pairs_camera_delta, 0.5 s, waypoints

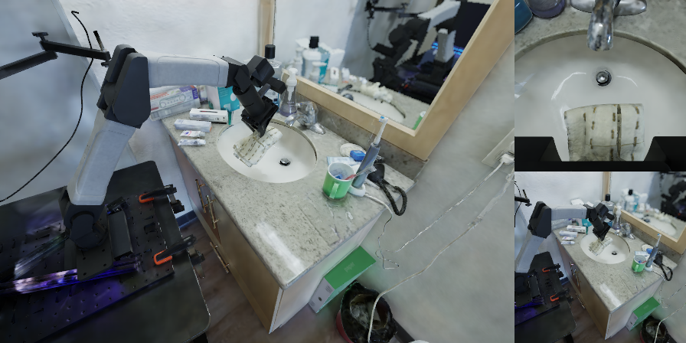R 2 -130 760, 37 33 87, 67 55 -50, 28. Camera 518, 1 -71 -70

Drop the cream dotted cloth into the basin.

position x=+14 y=+15 z=+55 rotation rx=+0.0 ry=+1.8 rz=-1.4 grip=+27
